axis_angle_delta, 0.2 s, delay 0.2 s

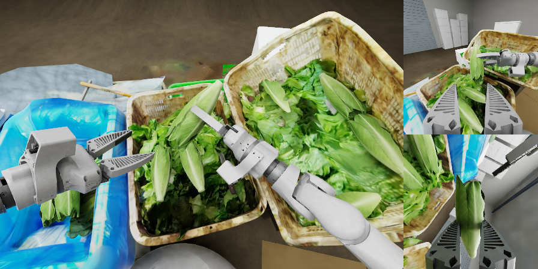R 640 -95 627, 73 68 -4, -28 36 89, 61. L 534 67 636, 62 -61 -49, -70 -72 1, 86. Camera 295 -89 1046, 55 -2 -84, -2 -100 1

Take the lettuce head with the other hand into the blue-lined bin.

right position: -2.7 4.3 -0.3; rotation: -0.40 -0.88 0.24 5.0; gripper: 5.8
left position: 0.1 -1.0 -0.2; rotation: 0.19 -0.50 -0.84 0.6; gripper: 8.6
